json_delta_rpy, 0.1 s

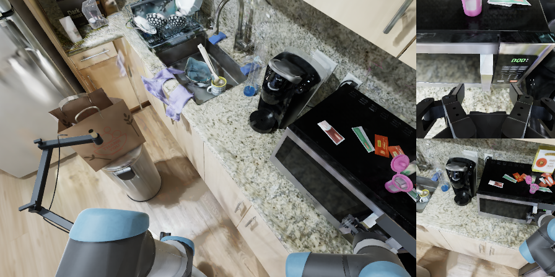R 472 -329 282, 61 -19 -77, -29 -96 0, 65. Camera 163 -30 917, 42 29 -86, 57 -82 0

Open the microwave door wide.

{"arm": {"position": {"x": 6.0, "y": -1.7, "z": -7.4}}}
